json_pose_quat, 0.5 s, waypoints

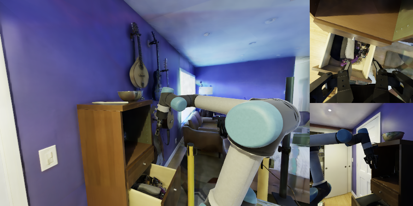R 452 -131 398, 31 -6 -95, 28 -95 15, 41. Camera 95 615 677, 44 -89 -10, -90 -44 -5
{"arm": {"position": [0.452, -0.131, 0.398], "rotation": [0.055, 0.975, 0.154, 0.151], "gripper": 0.041}}

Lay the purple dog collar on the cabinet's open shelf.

{"arm": {"position": [0.450, -0.147, 0.182], "rotation": [-0.001, 0.986, -0.100, 0.132]}}
